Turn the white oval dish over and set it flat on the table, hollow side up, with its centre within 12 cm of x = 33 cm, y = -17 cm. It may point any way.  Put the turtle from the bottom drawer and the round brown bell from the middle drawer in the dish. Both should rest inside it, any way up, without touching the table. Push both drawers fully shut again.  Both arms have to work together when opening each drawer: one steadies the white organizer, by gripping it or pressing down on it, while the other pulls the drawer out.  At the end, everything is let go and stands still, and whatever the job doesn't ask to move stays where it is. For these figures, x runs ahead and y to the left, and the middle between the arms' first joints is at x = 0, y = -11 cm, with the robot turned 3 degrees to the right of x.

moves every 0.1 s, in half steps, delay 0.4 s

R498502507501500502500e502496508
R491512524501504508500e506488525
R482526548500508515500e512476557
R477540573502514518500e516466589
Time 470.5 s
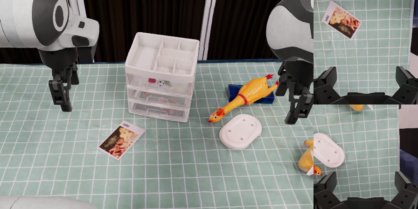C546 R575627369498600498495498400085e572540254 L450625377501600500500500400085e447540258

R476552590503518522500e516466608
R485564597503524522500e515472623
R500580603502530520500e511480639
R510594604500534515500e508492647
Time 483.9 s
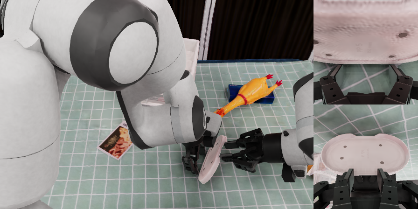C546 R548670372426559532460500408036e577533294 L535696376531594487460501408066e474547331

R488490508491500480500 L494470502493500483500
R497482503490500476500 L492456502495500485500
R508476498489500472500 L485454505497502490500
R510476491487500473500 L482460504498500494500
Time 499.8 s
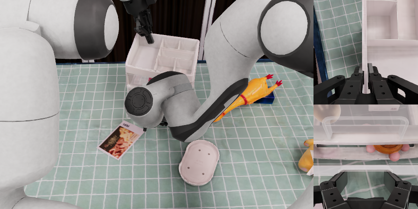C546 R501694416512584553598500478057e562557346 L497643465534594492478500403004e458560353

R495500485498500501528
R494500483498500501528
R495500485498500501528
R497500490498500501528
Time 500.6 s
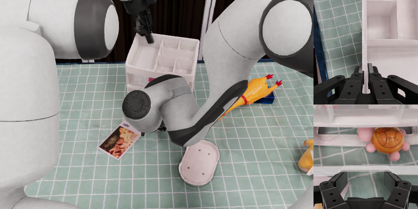C546 R499694411512586550598500478057e561556344 L497643465534594492478500403004e458560353

R499500498500500500528
R500500500500500500528
R500500500500500500528
R493500473496500501528
R488500445494500502528
R485498427492500501528
R486498431492500501528
R489498453490500503494
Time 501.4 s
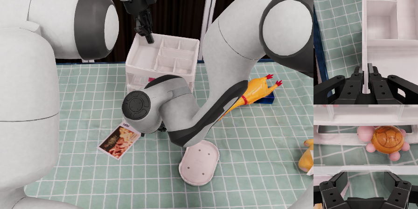C546 R499694410511586550598500478057e561555343 L497643465534594492478500403004e458560353

R494498468490500503494
R496488474490500503494
R494478468490500501490
R496454474494500500514
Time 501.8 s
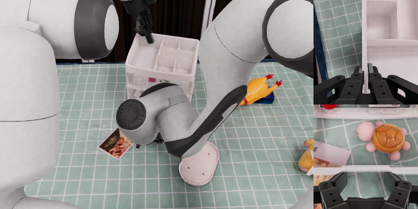C546 R496694396510589545598500478057e560552339 L497643465534594492478500403004e458560353

R498438486498500501507
R504426501500500500510
R509424508500500500500
R507452508
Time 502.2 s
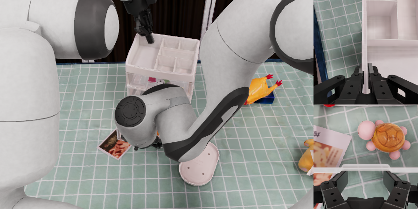C546 R494689391509591540598500478052e560548334 L498643465534594492477500403004e458560353

R504488499
R502516493
R501508502
R499500504
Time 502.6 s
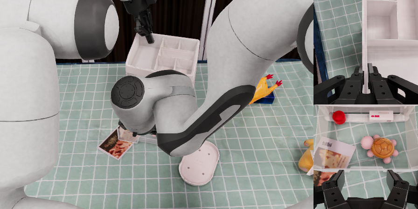C546 R494673392509590542598500479062e561541323 L498643465534594492478500403004e458560353

hold
hold
hold
hold
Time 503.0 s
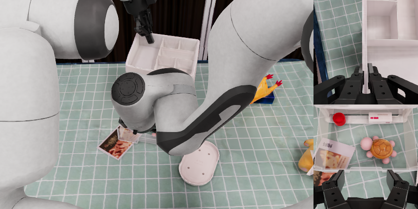C546 R495675392509591541598500479062e562540322 L498643465534594492478500403004e458560353

hold
R511500513492490496500
R523498526483478493500
R531500536477474493500
R525502532477472495500
R520516523481474494500
R518520522483480493500
R514522518486484494500
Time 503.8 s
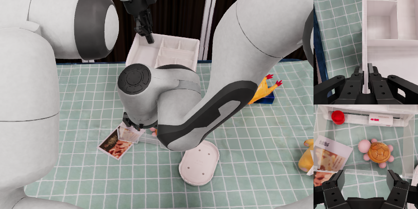C546 R499675396508594533599495492062e564541324 L498643465534594492478500403004e458560353

R509516514489488497500
R509512510493490498500
R508512506493492498500
R504510507495492497500
